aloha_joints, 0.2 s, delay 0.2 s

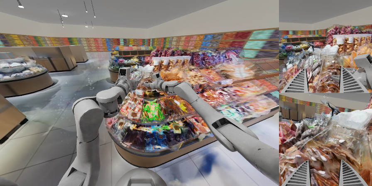R joints -14 -33 -30 -104 41 -45 -7, 789 -69 1197, 87 38 -32, 45 -88 16, 71. L joints 42 4 16 -157 -31 77 32, 591 56 1337, 97 -23 -10, -23 -97 0, 78. Base. Camera 53 25 1551, 84 -1 -55, 0 -100 1
[0.737, 0.076, 0.276, -2.734, -0.537, 1.344, 0.550, 0.65, -0.249, -0.581, -0.531, -1.808, 0.718, -0.794, -0.120, 0.59, 0.000, 0.000, 0.000]

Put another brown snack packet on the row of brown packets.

[0.737, 0.076, 0.276, -2.734, -0.537, 1.344, 0.550, 0.66, -0.260, -0.590, -0.514, -1.850, 0.734, -0.816, -0.134, 0.67, 0.000, 0.000, 0.000]
